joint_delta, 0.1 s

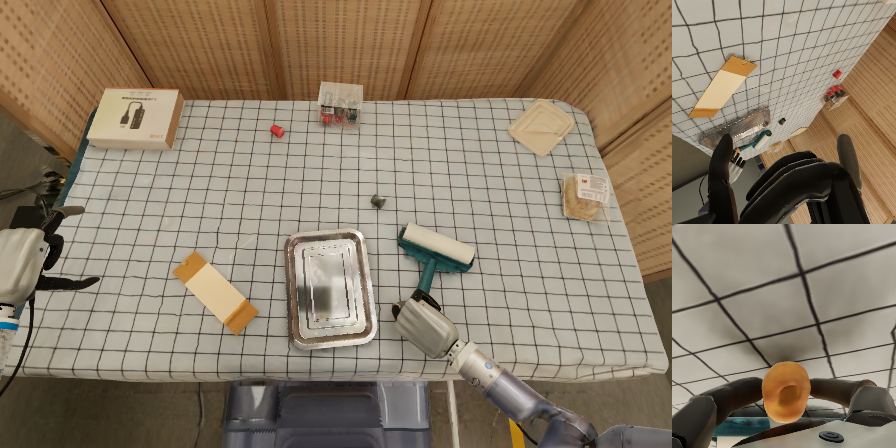R joints 16 -91 -1 -85 -108 54 -78, 280 -173 24, 48 -16 -86, 32 95 0, 27, tips -2 96 115, -16 121 140, -25 79 102, -36 78 79, -53 79 71. L joints -5 -65 -4 -93 84 86 6, 319 424 199, 47 -66 -58, 86 19 48, 101, tips 44 65 135, 55 155 135, 54 77 86, 61 79 67, 72 81 52. Camera 153 11 732, 40 0 -92, 4 -100 2

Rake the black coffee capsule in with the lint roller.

R499482493528493506509489t500500500i500501500
